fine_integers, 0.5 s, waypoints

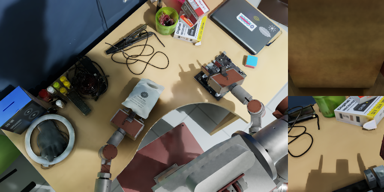R 397 -416 151, 94 2 -34, -9 -95 -31, 84. L 429 -24 32, 39 -89 -23, -91 -40 0, 64. Camera 127 151 1406, 24 -16 -96, -53 -85 1
39710,-41562,15098,-23885,3783,-16663,8400,42909,-2439,3180,17100,-11120,13553,6394

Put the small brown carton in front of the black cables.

39710,-41561,15099,-23884,3775,-16674,8400,43034,-2367,4699,17097,-11107,13553,2393
